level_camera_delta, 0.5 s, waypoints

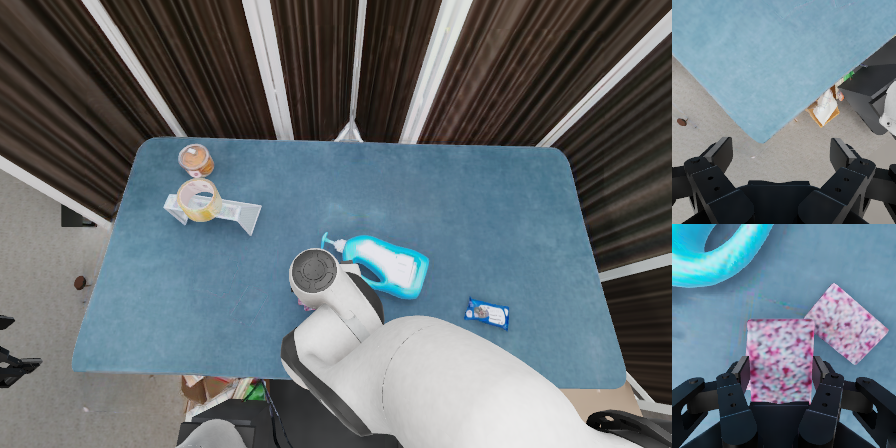R -29 799 120, 0 100 3, 15 3 -99, 54. L -506 554 6, 1 100 0, 73 0 -69, 85. Camera 870, 1 93 36, 100 -1 0

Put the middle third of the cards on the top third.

R482541515496514500481 L500500500501500500500
